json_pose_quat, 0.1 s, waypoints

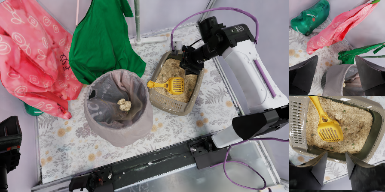R 372 -268 208, 21 39 -90, 90 -44 2, 42. L 241 334 415, 89 35 -30, 46 -65 61, 87. Camera 144 -1 767, 26 -7 -96, -27 -96 0
{"right": {"position": [0.372, -0.268, 0.208], "rotation": [0.112, -0.824, -0.519, -0.200], "gripper": 0.042}, "left": {"position": [0.241, 0.334, 0.415], "rotation": [0.093, 0.693, 0.409, 0.586], "gripper": 0.087}}

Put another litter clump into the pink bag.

{"right": {"position": [0.374, -0.311, 0.150], "rotation": [0.113, -0.825, -0.537, -0.136], "gripper": 0.043}, "left": {"position": [0.241, 0.335, 0.415], "rotation": [0.091, 0.693, 0.405, 0.590]}}
